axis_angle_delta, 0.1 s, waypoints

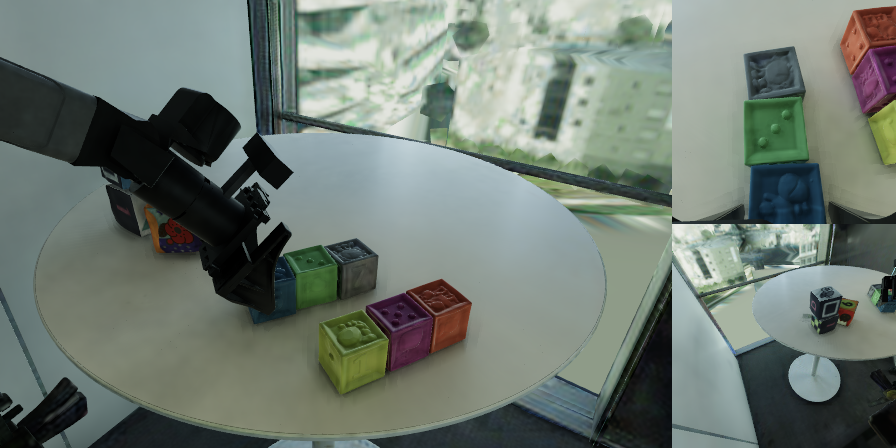R 464 -88 32, 55 -40 -73, -57 -82 2, 74. Camera 149 -409 374, 73 48 -49, 56 -83 2

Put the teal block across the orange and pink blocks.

position: 0.8 -0.4 0.7; rotation: 0.11 -0.96 0.25 1.6
